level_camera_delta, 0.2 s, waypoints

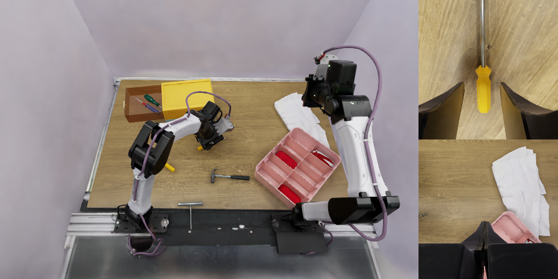R 338 620 525, -3 58 81, 100 0 4, 0. L 0 937 507, 33 93 17, 41 2 -91, 43. Camera 961, 1 87 49, 100 -1 0

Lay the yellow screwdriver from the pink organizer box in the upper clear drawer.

R500500500500500500500 L492510495498500502499
